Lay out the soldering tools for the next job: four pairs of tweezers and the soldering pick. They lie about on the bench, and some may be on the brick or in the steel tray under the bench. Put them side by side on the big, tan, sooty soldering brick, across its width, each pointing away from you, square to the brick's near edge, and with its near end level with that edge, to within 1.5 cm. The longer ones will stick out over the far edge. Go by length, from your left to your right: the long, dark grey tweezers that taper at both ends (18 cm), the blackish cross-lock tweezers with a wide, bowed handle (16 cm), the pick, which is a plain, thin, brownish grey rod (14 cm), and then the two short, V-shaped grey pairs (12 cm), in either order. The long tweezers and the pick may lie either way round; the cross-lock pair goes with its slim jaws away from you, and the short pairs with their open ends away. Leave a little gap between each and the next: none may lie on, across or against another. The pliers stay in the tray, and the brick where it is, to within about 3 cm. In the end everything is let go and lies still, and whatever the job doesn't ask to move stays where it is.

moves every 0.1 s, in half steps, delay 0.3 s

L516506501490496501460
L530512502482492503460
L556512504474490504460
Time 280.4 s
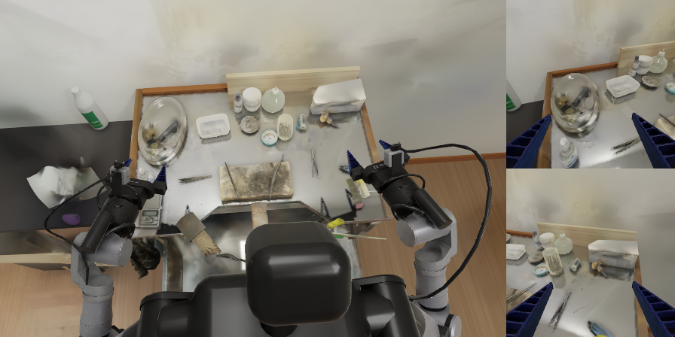C566 R579718369467523592594500534104e609732249 L420722357517526595599499483103e407729234

L568518505464486503460
L588518507457486505473
L598522508452482504489
L604522508448482502500
L602524510446482500500e524372676
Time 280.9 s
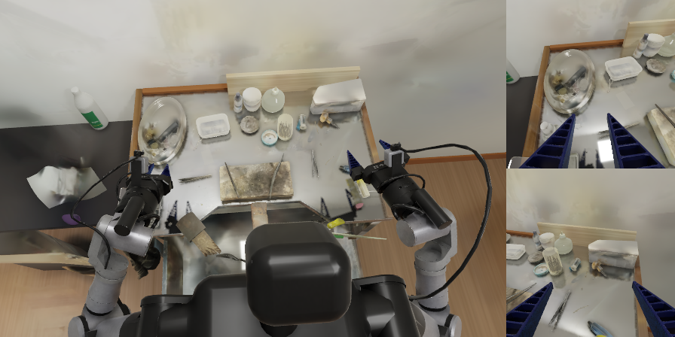C566 R579718369467523592594500534104e609732249 L433729357503555584600498498032e405723256

L602526510446480496500e521338642
L581528510446476500500
L579526510450480496500
L578524508454480492500
L566524505461480491500e578458550
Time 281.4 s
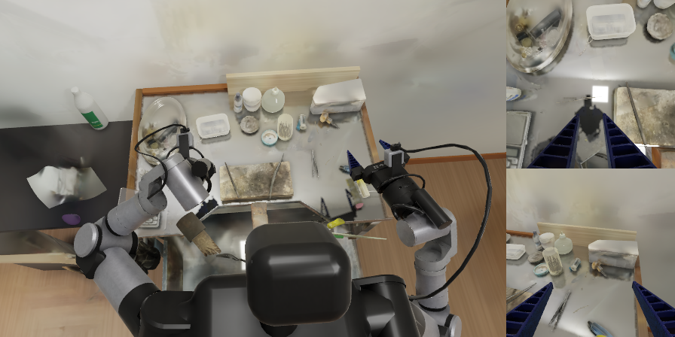C566 R579718369467523592594500534104e609732249 L459737358493589545598498519031e414701297

L558524505465484491500
L544526505472486494500
L536530503476490494500
L518528501486494497500e519482508
L508524501e498480502
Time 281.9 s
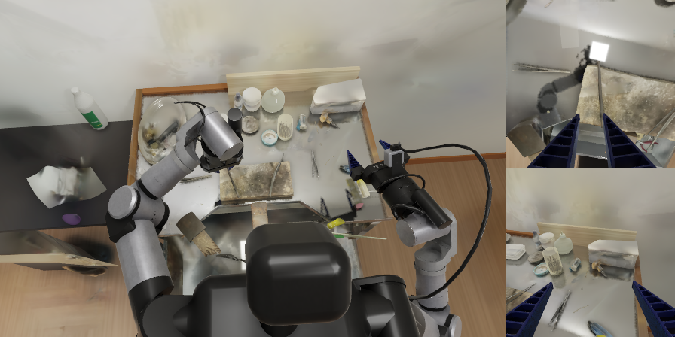C566 R579718369467523592594500534104e609732249 L477744359497599511594500533031e432690311

L496512502
L500504500
hold
hold
L500518500
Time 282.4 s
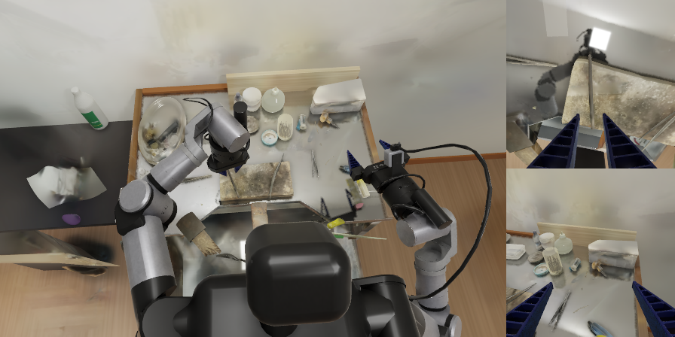C566 R579718369467523592594500534104e609732249 L479749359498600505593501536031e437689312

L500536498
L500544494
L502540494e492498497
L500532496e490490499
L494524500
L500518498
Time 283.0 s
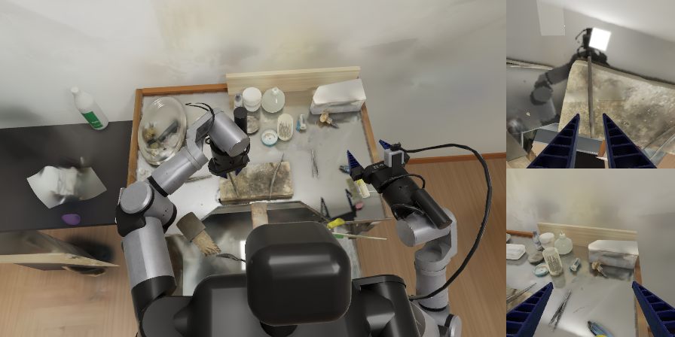C566 R579718369467523592594500534104e609732249 L480756359499600505593500536031e436691312

L500516498
L502510498
L500504498e498492500
Le496490500
hold
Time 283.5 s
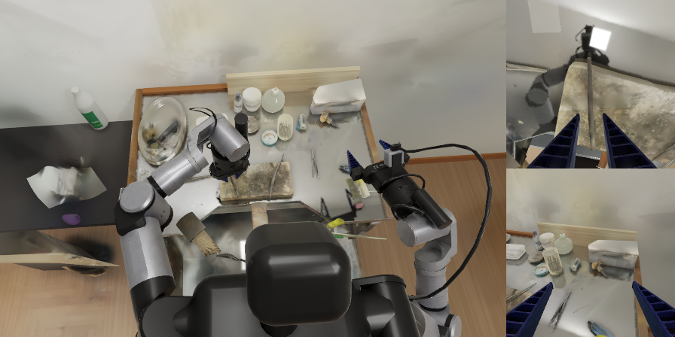C566 R579718369467523592594500534104e609732249 L480760358498600505593500536031e435690312

hold
hold
L502500500500500500469
L502500500500500500469
L500500500500500500484
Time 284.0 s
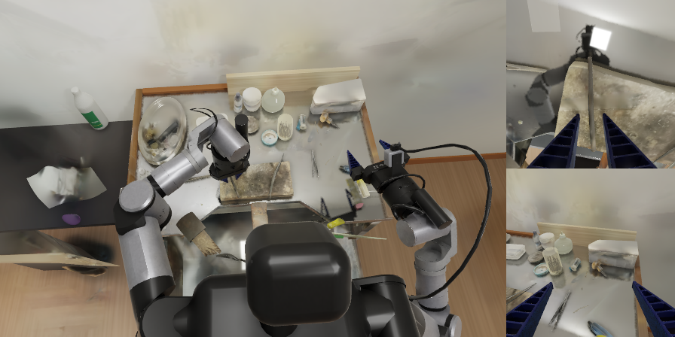C566 R579718369467523592594500534104e609732249 L479761358498600505593501536031e435690312

hold
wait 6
L500500500500500500520
L500500500500500500520
L500502500500500500514
L500504500
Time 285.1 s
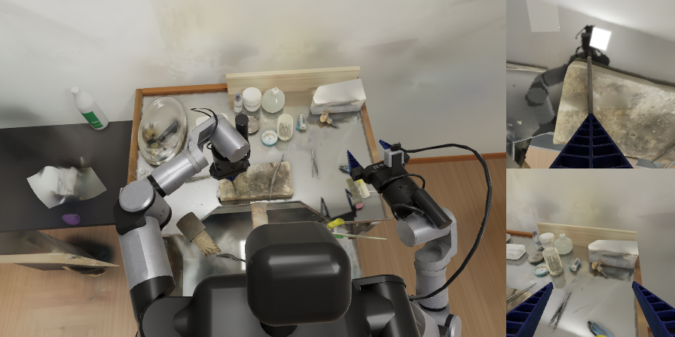C566 R579718369467523592594500534104e609732249 L480760358498600505593500536006e435690312

L500504500
L500504500e498486502
Le498486502
hold
hold
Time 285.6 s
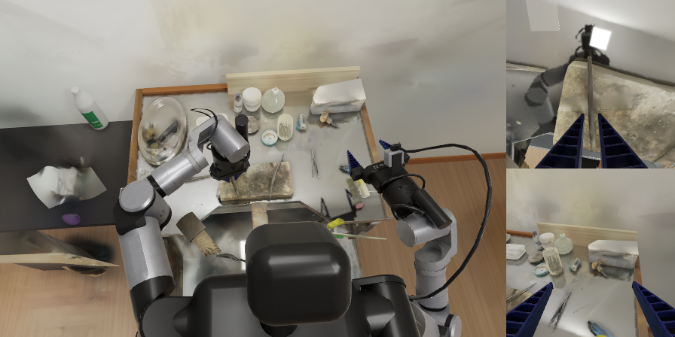C566 R579718369467523592594500534104e609732249 L480761358498600505593500536019e435689312

hold
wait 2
L500500500500500500480
L500500500500500500480
L500500500500500500493
L500500500500500500494
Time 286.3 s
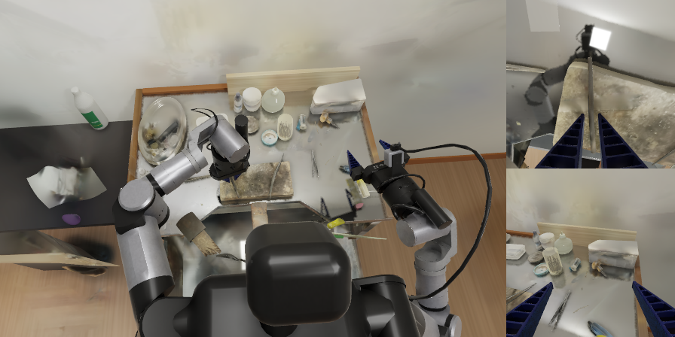C566 R579718369467523592594500534104e609732249 L480761358498600505593500536008e435688312

L500500500500500500494
L500500500500500500494
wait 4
L500486500
L500472500
L508450503500502500494
L514434503500506498494
L548446508502518498494
L575466510502528500494
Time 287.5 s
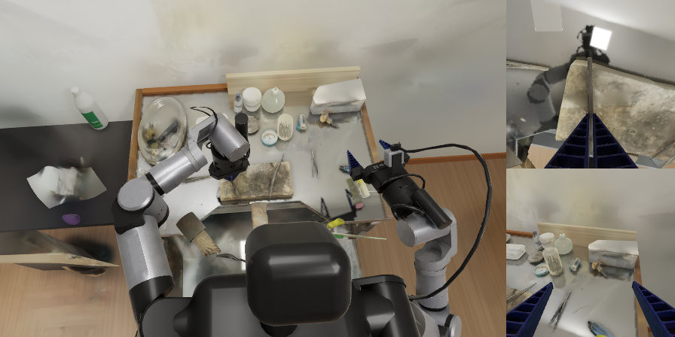C566 R579718369467523592594500534104e609732249 L480756358497600504593501536007e437686313

L582490507500530500494e573478514
L567504509500526500494e568484507
L545520510502518502494
L534530505500512500494
L512530503
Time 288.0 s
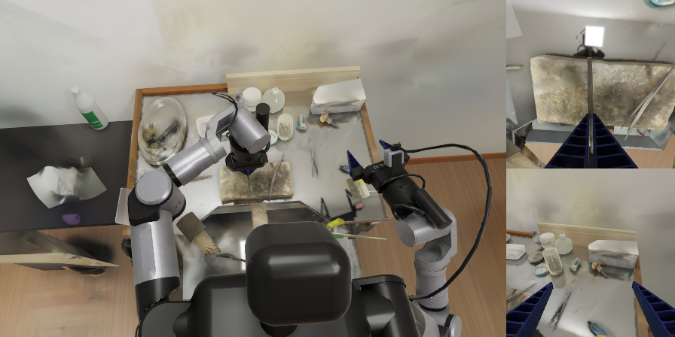C566 R579718369467523592594500534104e609732249 L495750359499600505599500516007e447681315

L502528500
L498516502
L500504500
hold
hold
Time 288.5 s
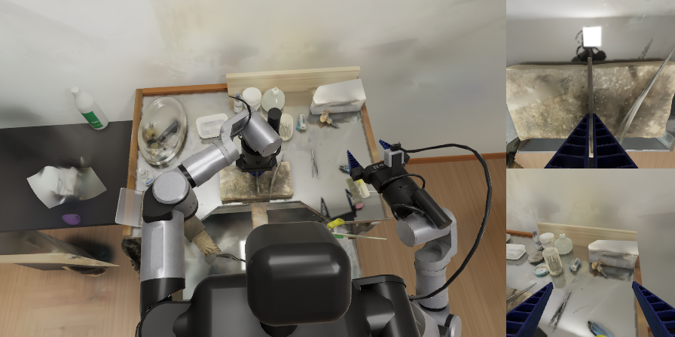C566 R579718369467523592594500534104e609732249 L500756360499600505600500508007e454683315

L500508500
L500516500
L500520498
L500518498
L500512500
L500508500
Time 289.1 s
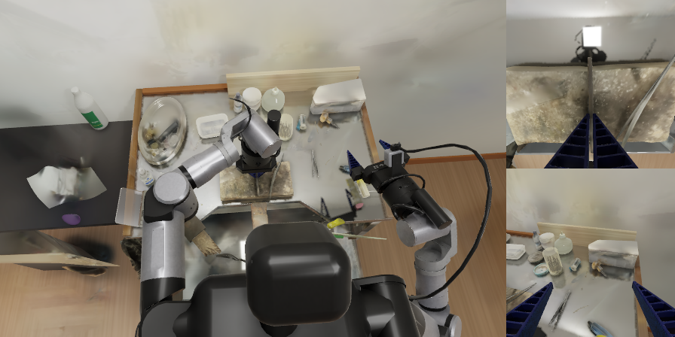C566 R579718369467523592594500534104e609732249 L500759360499600505600500508007e454684315

L500504500
hold
hold
hold
L500500500500500500524
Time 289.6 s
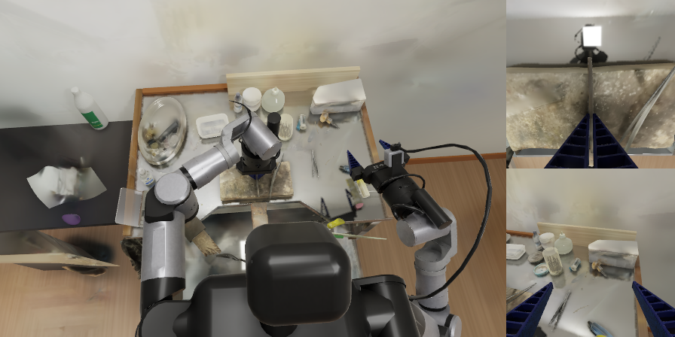C566 R579718369467523592594500534104e609732249 L500761360499600505600500508007e454685315

L500500500500500500524
L500500500500500500517
hold
hold
hold
L502482500
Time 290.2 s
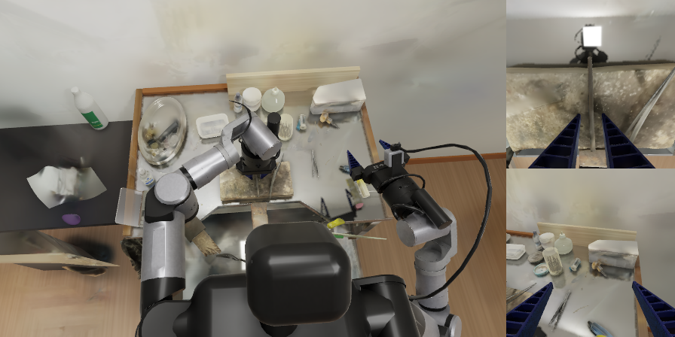C566 R579718369467523592594500534104e609732249 L500761360499600505600500508029e454685315

L502464500
L522450504506514498500
L540448505508528499500
L550466504510536499500
L550484506510536499500
L542494505508530501500
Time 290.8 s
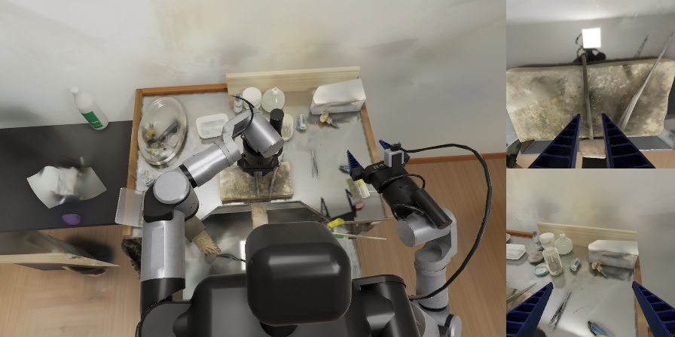C566 R579718369467523592594500534104e609732249 L504752360500600508600500497029e456682315

L536496505506524498500
L524498506506518498500
L518498505504512500500
L510498501502506500500
hold
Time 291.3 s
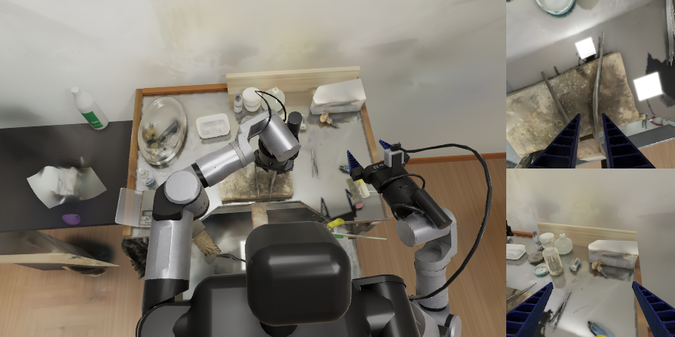C566 R579718369467523592594500534104e609732249 L514751362504599514596500472029e461680315

hold
hold
hold
L498514502
L498530502
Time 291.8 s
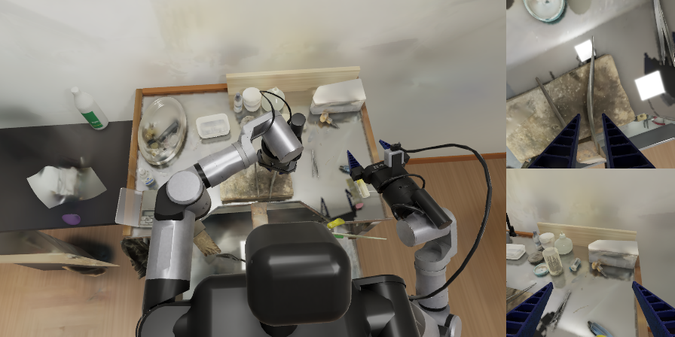C566 R579718369467523592594500534104e609732249 L516750362505599515595500469029e462681315

L498538498
L500536496
L498528496
L498524496
L500518498
L500514498
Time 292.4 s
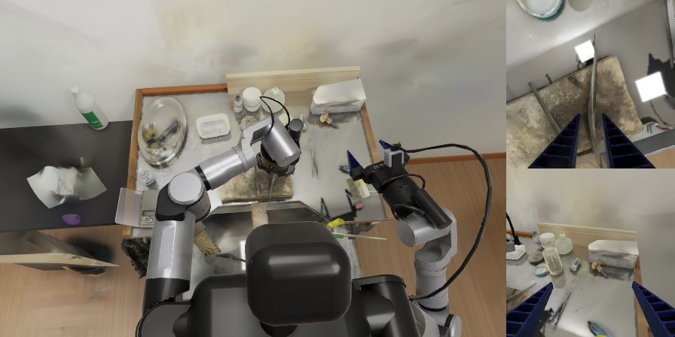C566 R579718369467523592594500534104e609732249 L515757362505599515595500470029e462683315

L500506498
hold
hold
hold
L500502500500500500471
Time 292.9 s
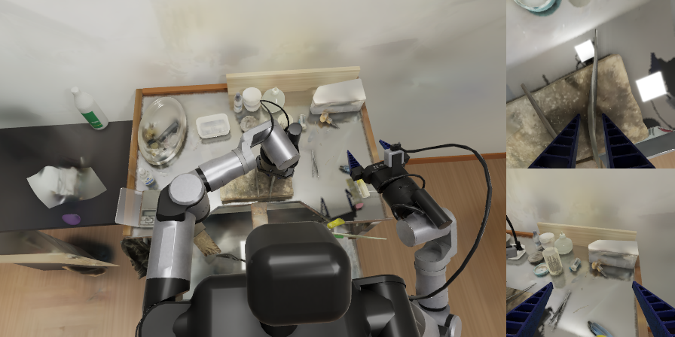C566 R579718369467523592594500534104e609732249 L515761362505599515595500469029e462685315

L500500500500500500471
L500500500500500500485
L500500500500500500488
L500500500500500500488
L500500500500500500488
hold
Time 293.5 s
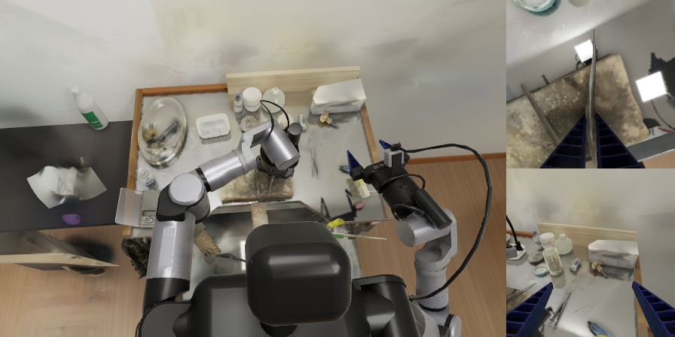C566 R579718369467523592594500534104e609732249 L515761362505599515595500469013e461684315

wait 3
L500486500
L500472500
L492446501500496500490
L480432500500494500490
L440450503500482498490
L406476503500472498490
L390496501500470500490
L400502498500472500490
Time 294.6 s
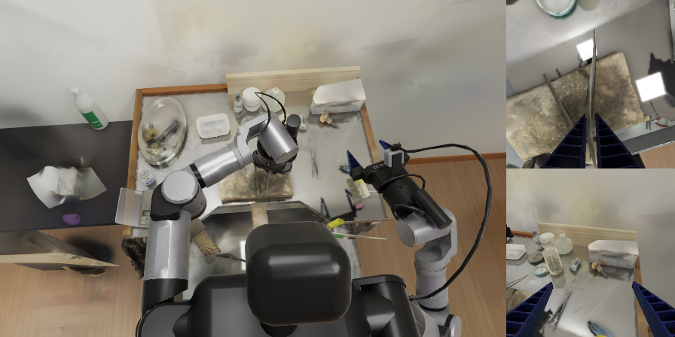C566 R579718369467523592594500534104e609732249 L509749362504599515597500477013e455680315

L410506497500474500490
L420506498500478500490
L440518499500484500490
L458528501500488498490
L480530498498494500490
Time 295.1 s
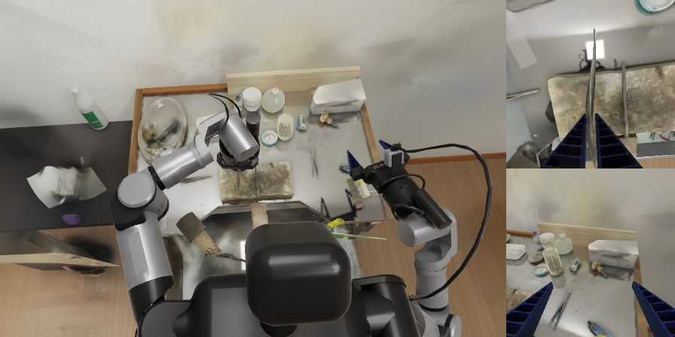C566 R579718369467523592594500534104e609732249 L482750362499599516600501503013e436680313

L492528499
L502516500
L498506502
L500500502
hold
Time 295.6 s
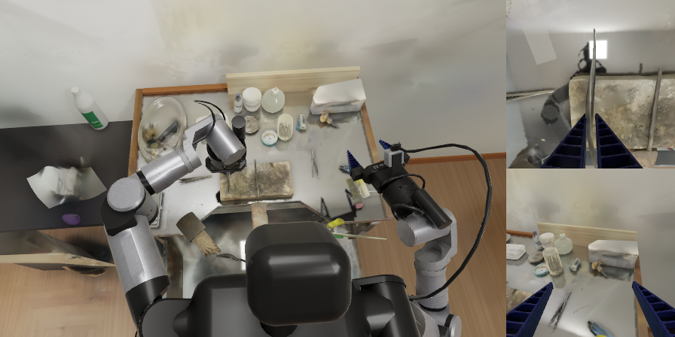C566 R579718369467523592594500534104e609732249 L477756362498599515600501508013e431682311

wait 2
L502508500
L502518500502498498490
L500520498
L498516498500498500490
L498512500
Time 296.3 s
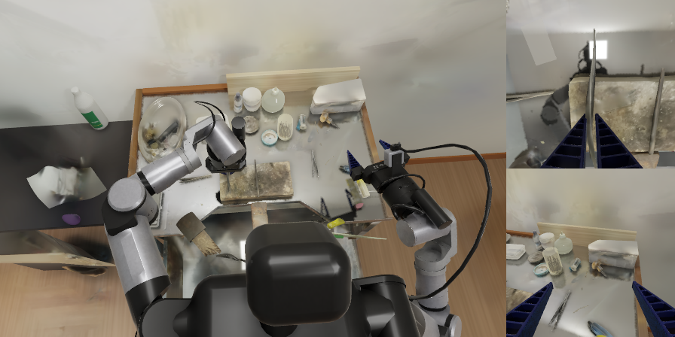C566 R579718369467523592594500534104e609732249 L477757362498599516600500509013e431683311

L500510500
L500504500
hold
hold
hold
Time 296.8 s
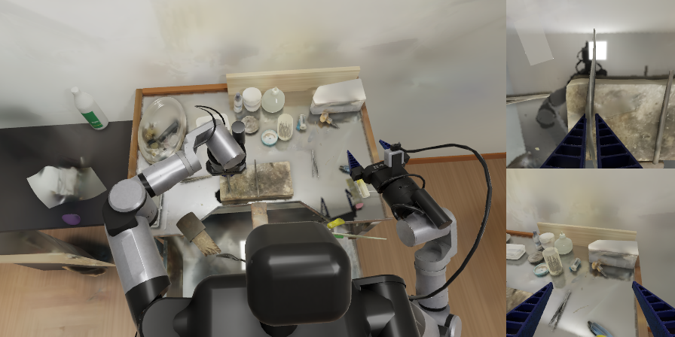C566 R579718369467523592594500534104e609732249 L477760362499599516600500510013e430684311

L500500500498498500518
L500500500498498500518
L500498500500500500514
hold
hold
hold
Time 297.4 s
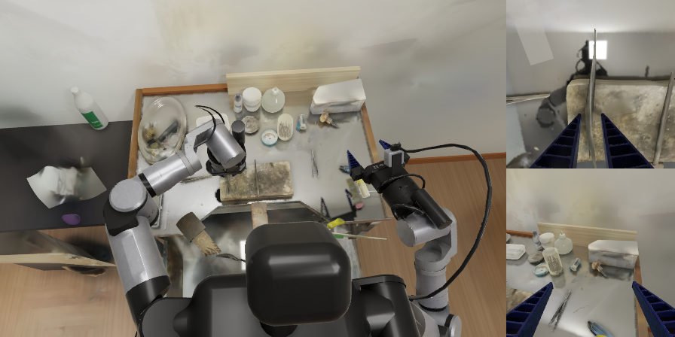C566 R579718369467523592594500534104e609732249 L477761362498599515599500510029e430684311

hold
L500480500
L500458500
L490444501500480500500
L478444500498460500500
L468462501498448500500
L462482503496438498500
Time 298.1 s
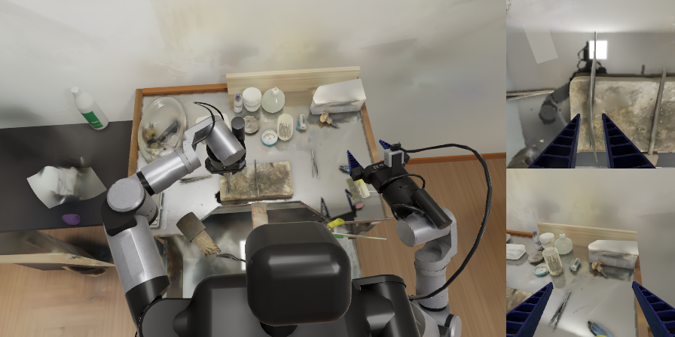C566 R579718369467523592594500534104e609732249 L476754362497599515599500517029e430682311

L458496501496436498500
L458498503496436498500
L460502499496436496500
L458502501496434496500
L458502499496434496500
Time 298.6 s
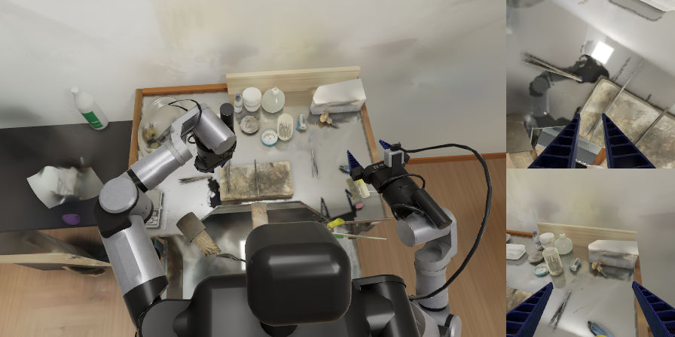C566 R579718369467523592594500534104e609732249 L466748362492599509574500567029e428678310

L458502499498434496500
L460502499498440496500
L464504499498442496500e483490491
L468510499498448498500e485492491
L468514501500456500500
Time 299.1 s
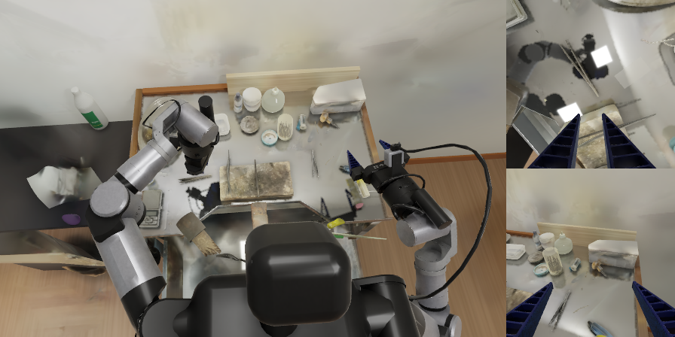C566 R579718369467523592594500534104e609732249 L455748363492600502522500598029e423678308

L478526500500466498500
L482540499500474498500
L490538497500488498500
L494532498
L498518498
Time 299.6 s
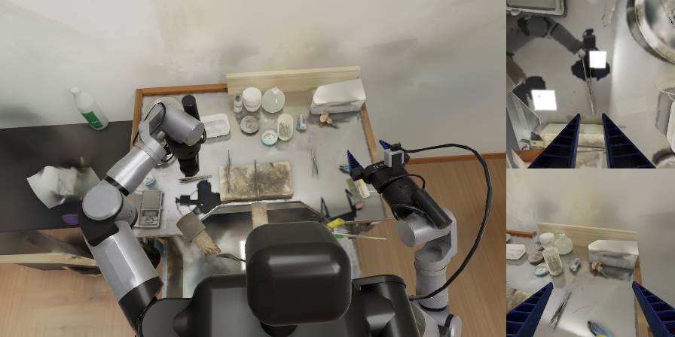C566 R579718369467523592594500534104e609732249 L449753363495600500483500599029e420679306

L500508498
hold
hold
hold
hold
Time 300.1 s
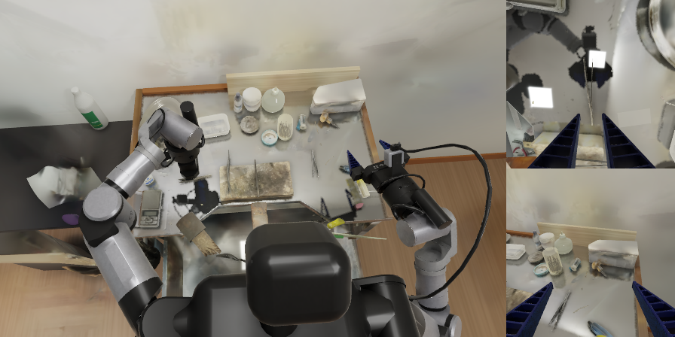C566 R579718369467523592594500534104e609732249 L448757363495600499483500599029e419682305

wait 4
L500516500
L502532500498498500500
L500536498
L500532498
L500528498
L502524498500498500500
L500516500
L500510500
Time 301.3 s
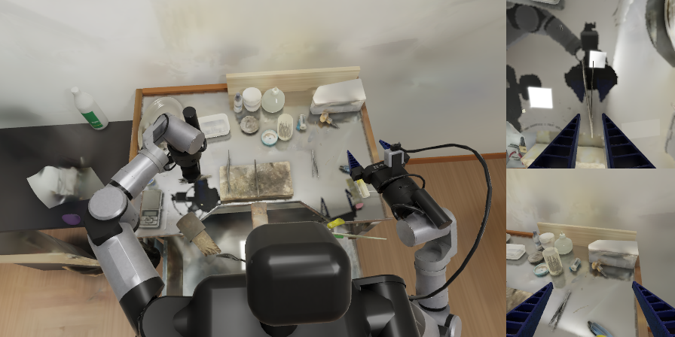C566 R579718369467523592594500534104e609732249 L449765363495600499482501598029e420685306

L500504500
hold
hold
hold
L500500500500500500470
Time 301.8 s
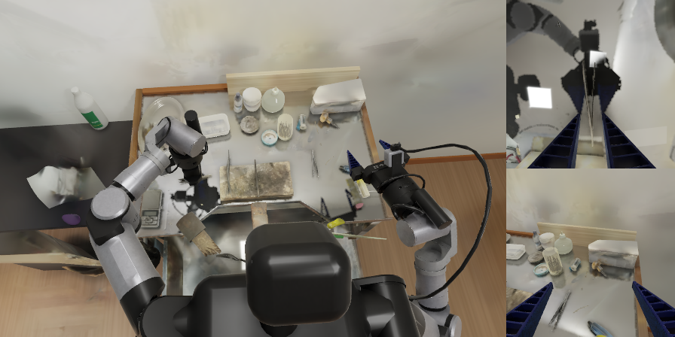C566 R579718369467523592594500534104e609732249 L449767363495600499481500598029e420686306

L500500500500500500470
L500500500500500500485
L500500500500500500493
L500500500500500500493
L500500500500500500493
hold
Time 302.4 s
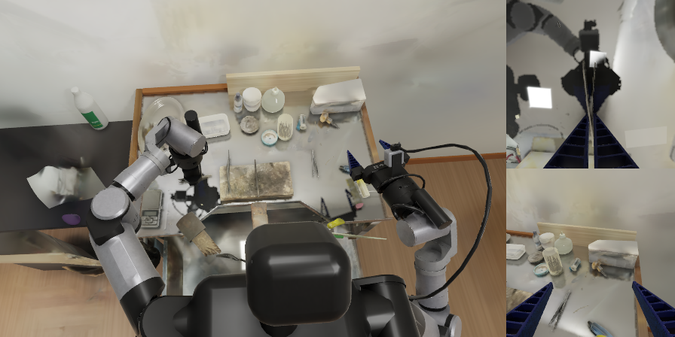C566 R579718369467523592594500534104e609732249 L449767363495600499481500598008e420685306

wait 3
L500486500
L500470500
L502442502
L504422502
L532420501502522500493
L558426499502544500493
L583458495500558498493
L587486495500564498493
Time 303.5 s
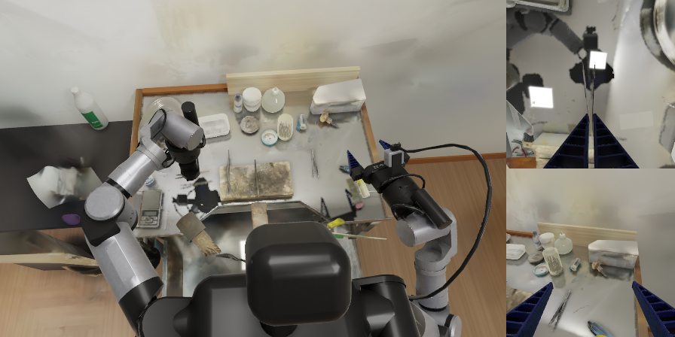C566 R579718369467523592594500534104e609732249 L450754362494600499487500599008e421681307

L589498491500566500493
L587498493500564500493
L587498491500566500493
L585498493502564500493
L585498493502564500493
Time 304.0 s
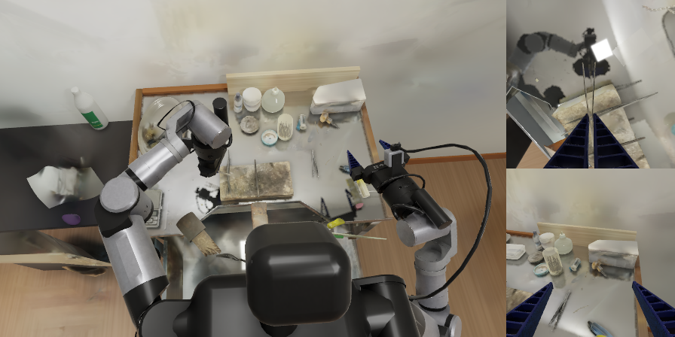C566 R579718369467523592594500534104e609732249 L473749360496600502545500589008e432678311

L587500493500566500493
L583500495500562500493
L577498496500556500493
L566500497502548500493
L558502497502542500493
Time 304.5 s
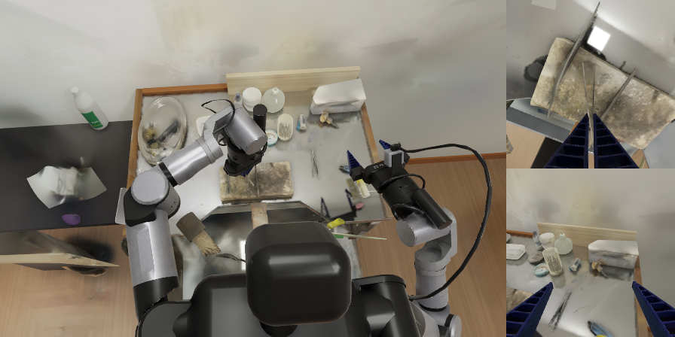C566 R579718369467523592594500534104e609732249 L495750358498600504588500547008e447679315

L546514498500536500493
L538522499500528500493
L518526499500514500493
L506526500
L498516502e502498500
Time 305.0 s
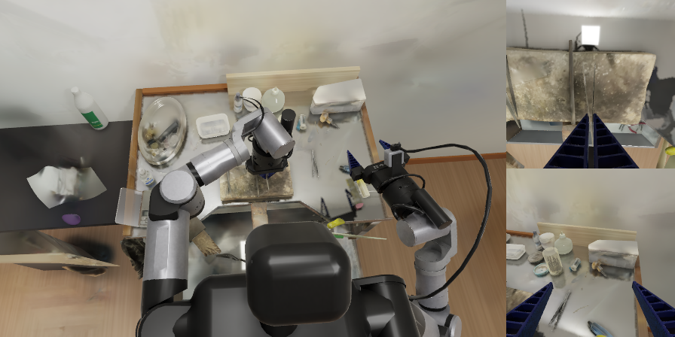C566 R579718369467523592594500534104e609732249 L510752357500600505599500510008e459680315

L500506500e502492500
L498498502
hold
hold
hold
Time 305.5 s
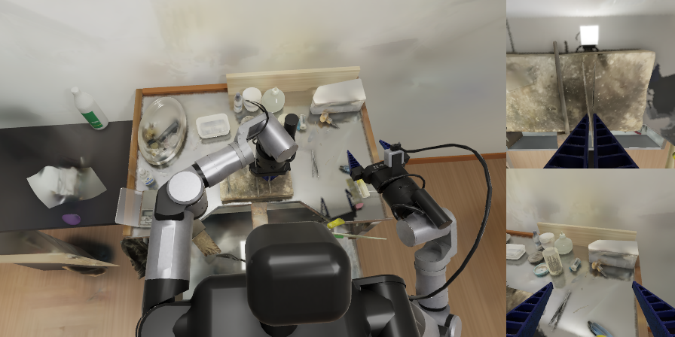C566 R579718369467523592594500534104e609732249 L510756357500600505600500509008e461681315

L500506500
L500514500
L500518500
L500518500
L498512500
L498510500
L500506500
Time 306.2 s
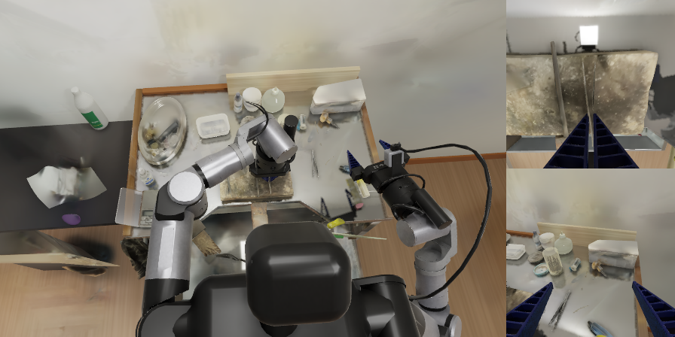C566 R579718369467523592594500534104e609732249 L511759357500600505600499509008e461682315

L500504500
hold
hold
L498502500500500502523
L498500500500500502523
